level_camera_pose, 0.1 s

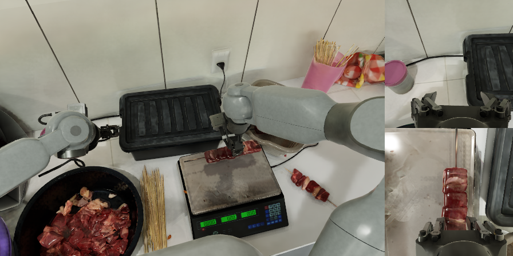R 144 814 481, 6 99 10, -26 -8 96, 43. L -291 719 493, -9 81 58, 99 0 15, 88. Camera 972, 0 81 58, 100 0 0
R536703370506599510474492596043 L427680373491581558599500515088

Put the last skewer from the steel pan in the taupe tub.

R545696380505599512475489596028 L427680373491581558599500515089
